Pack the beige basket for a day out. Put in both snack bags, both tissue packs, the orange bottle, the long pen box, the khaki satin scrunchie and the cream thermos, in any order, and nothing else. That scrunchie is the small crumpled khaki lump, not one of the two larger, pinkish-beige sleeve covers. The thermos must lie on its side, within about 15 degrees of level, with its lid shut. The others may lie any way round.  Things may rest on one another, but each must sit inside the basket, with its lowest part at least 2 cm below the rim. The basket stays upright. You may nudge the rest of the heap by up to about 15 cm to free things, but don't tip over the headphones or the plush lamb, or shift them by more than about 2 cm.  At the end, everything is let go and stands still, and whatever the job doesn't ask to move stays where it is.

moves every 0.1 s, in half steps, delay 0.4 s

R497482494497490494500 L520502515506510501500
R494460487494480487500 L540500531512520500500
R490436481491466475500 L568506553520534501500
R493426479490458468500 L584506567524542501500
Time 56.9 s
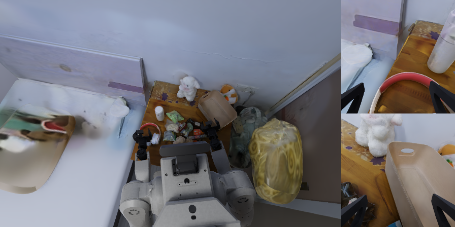C568 R565806364493535593593470519089e593795207 L441812348490539592599497512089e463796191

R485436476487448462500e669438564 L586506571526542501500
R481438473483442458500e685420586 L576504568524540501500
R475446473482434453500e695402612 L556502553518530502500
R469450472479428447500e702384639 L539500541514522502500
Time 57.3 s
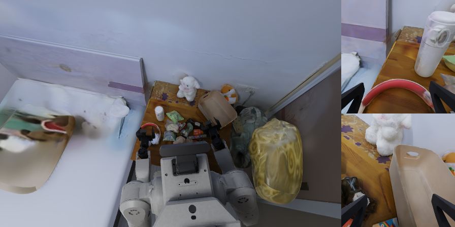C568 R563799361482543589585461536089e606791211 L453813355509528596600496491089e457798195

R465454471477420441500e703364665 L517496524508510501500
R464458469474414436500e702344689 L509498509
R460464465471406430500e693326712
R462464463469400424500e680314733
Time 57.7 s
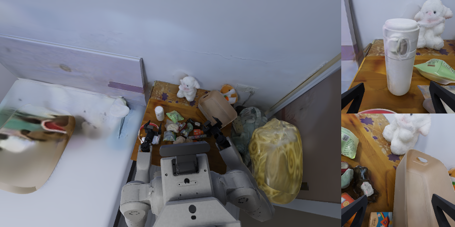C568 R561795359472551581571454553089e623784218 L465814365529516594596499471089e450801204

R467464461468396419500e658308746
R475464460467392413500e633314753
R483464460467390409500e601332753
R491464461468386405500e567356750
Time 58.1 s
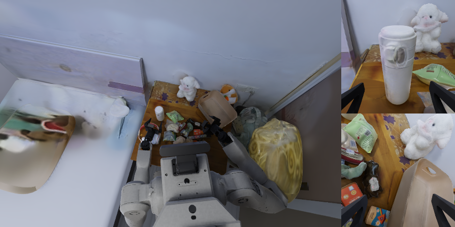C568 R556792357461561569548449571089e639775232 L466813367532513594595500468089e448802207

R499468460468390405500e544376736
R509470463470396405500e528390719
R515468464469390399500e505408728
R519466464468382391500e483418740
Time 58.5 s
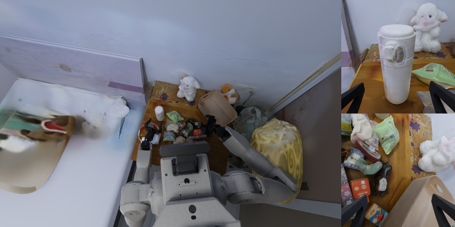C568 R549789354455572553518449584089e650766250 L467813367532514594595500468089e448802207

R519464464466376385500e464424753
R519462464465370381500e446426763
R520458466465366377500e431426771
R526458471469370379500e430414767
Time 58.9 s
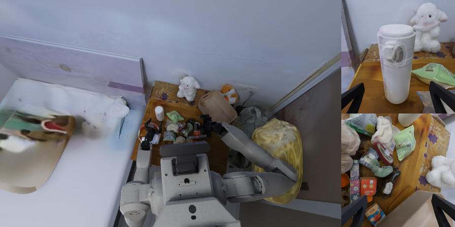C568 R542788351453580538491453588089e651762263 L467813367532514594595500467089e448802207

R529456476471374379500e434394766
R535456480476384388500e437398744
R542456487479394395500e441402722
R547456494484406401500e446408701
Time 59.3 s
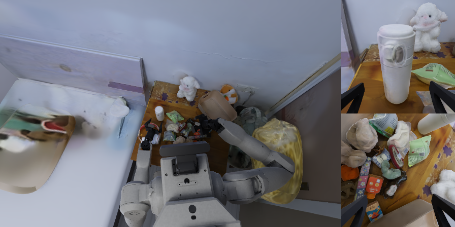C568 R538788347458588522465462585089e650760275 L467813367532514594595500467089e448802207

R548458500487416410500e451414679
R550458506490428418500e458420658
R549460510493438429500e462426636
R545460514498448439500e469434615
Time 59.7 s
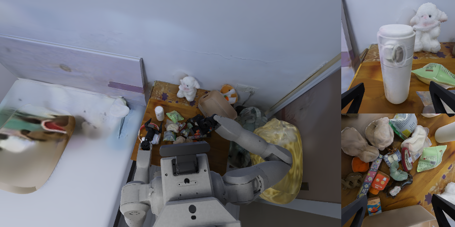C568 R537788344465593511447471580089e648757285 L467813367532514594595500467089e448802207

R540462517498458449500e474444593
R532466516501468460500e479454572
R522470517504478472500e485466553
R510478515504488486500e490480531
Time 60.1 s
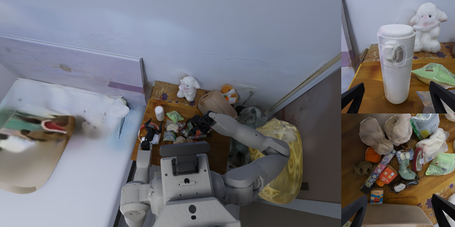C568 R539787343483599501427487567089e645753297 L467813367532514594595500467089e448802207

R499484510
R496496501
R496500498
R496498498
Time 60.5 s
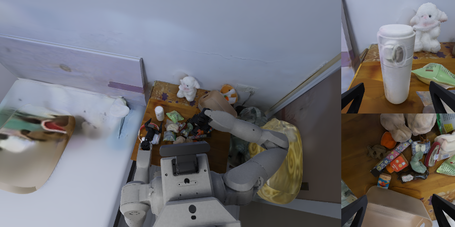C568 R543784344500600499418500558089e643748304 L467813367532514594595500467089e448802207

R496498498
R496498499
hold
hold
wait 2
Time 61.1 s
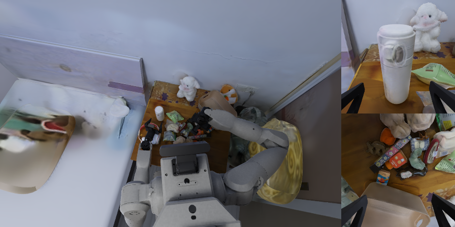C568 R543782345500600501418500557089e642747305 L467813367532514594595500467089e448802207

R517506478500506500500 L505504523
R536512458500512500500 L510510546
R547518446498516498500e558450455 L514508560
R550520452499516496500e555442461 L513496556
R541506467500512498500 L513498544
R524494489504508501500 L509500527
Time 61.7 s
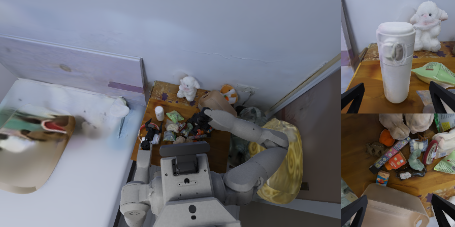C568 R543783343499600501419498558089e643746304 L467815368533514593594499467089e448802209

R518502484500508500500 L505502523
R514506482500506500500e520470488 L506502519
R517508478500506500500e520466488 L508504519
R520500488500506498500 L508498519
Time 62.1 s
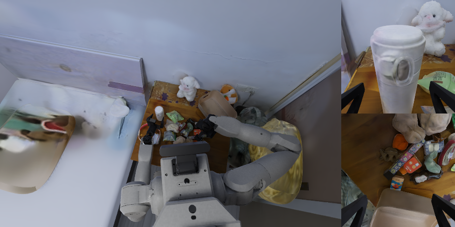C568 R552786335501600500424500565089e652739297 L470815378533513594594499467089e449804218

R514492500504506501500 L506498517
R511500493 L504500515
R512502487500504500500 L506500515
R512504487e511478491 L506500515
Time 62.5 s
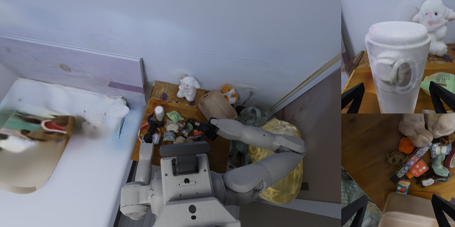C568 R554788330500600499426501567089e655735294 L471816381533514593594499467089e450805221

R511504491500504498500e509478495 L505498511
R506496501 L503496506
R501490510
R502496502
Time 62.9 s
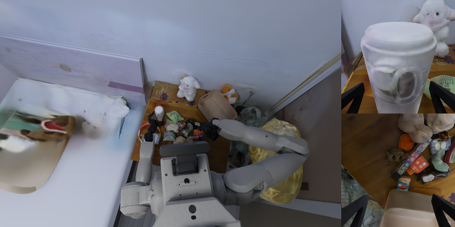C568 R556788329500600500427500569089e657732292 L471817384533514593594499467089e451805224

hold
hold
hold
hold
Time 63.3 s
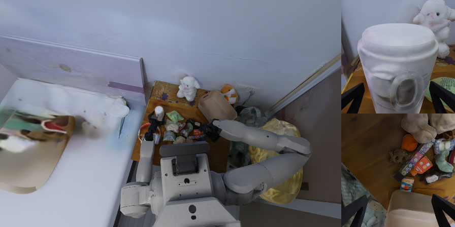C568 R557788328501600500428501570089e658730292 L472816384533514594594499467089e451805225

hold
R500500500500502500460 L500500500500500500460
R500500500500500500460 L500500500500500500460
R500500500500500500467 L500500500500500500460
R500500500500500500488 L500500500500500500460
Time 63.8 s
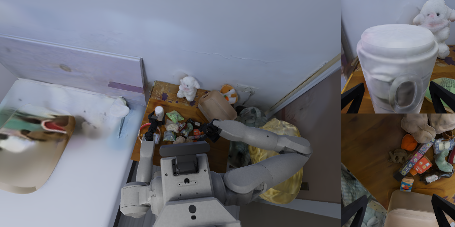C568 R557787328500600500428500570089e658730292 L472816385533514594594499467089e451805225

L498500500500500500460
L498500500500500500460
L500500500
R499522506504512502500 L500470498
